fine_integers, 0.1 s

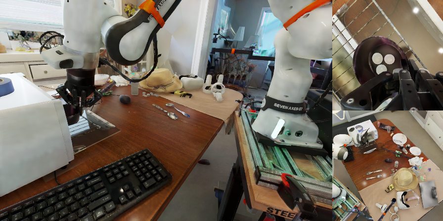R 659 267 106, 27 -5 -96, -85 -48 -21, 8. Camera 248 651 356, 25 -87 -42, -95 -31 8
65888,26719,10623,-25961,15427,-3894,810

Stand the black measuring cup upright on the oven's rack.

66440,26569,10702,-25819,15497,-3965,3077
